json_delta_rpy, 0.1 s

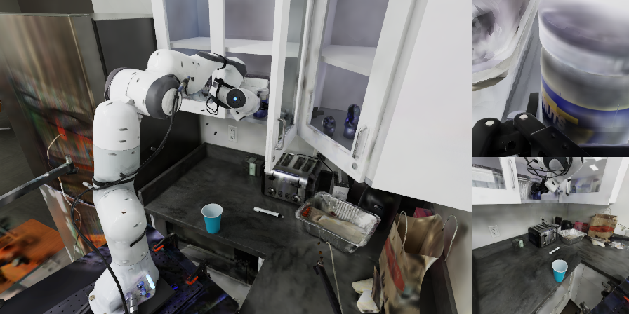R 763 81 523, 87 32 -37, 35 -94 -1, 76. Camera -224 -656 943, 65 58 -49, 67 -74 0

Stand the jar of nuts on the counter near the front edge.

{"arm": {"grip": 0.82}}
